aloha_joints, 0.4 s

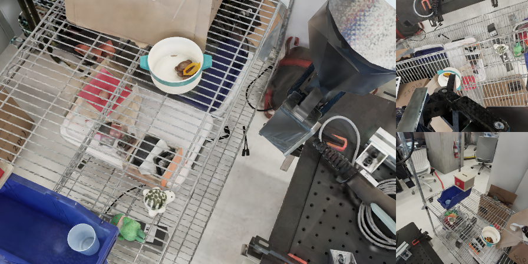R joints -2 -38 20 -138 0 108 28, 376 104 486, 17 -16 -97, 25 96 -12, 88. Camera 371 351 848, 20 -41 -89, -90 -45 0
[-0.041, -0.667, 0.348, -2.401, 0.005, 1.885, 0.493, 0.99]

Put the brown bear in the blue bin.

[-0.170, -0.134, 0.329, -2.051, -0.133, 1.939, 0.490, 0.99]
